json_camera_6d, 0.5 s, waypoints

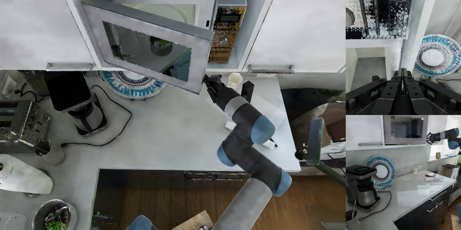R 120 -131 809, -49 -63 60, 12 63 77, 1. Camera 1220, 0 -46 -89
{"arm": {"position": [0.120, -0.131, 0.809], "rotation": [0.863, -0.445, 0.237, 0.115, 0.632, 0.766], "gripper": 0.001}}

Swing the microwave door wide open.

{"arm": {"position": [0.108, -0.103, 0.794], "rotation": [0.861, -0.449, 0.238, 0.116, 0.629, 0.768], "gripper": 0.000}}
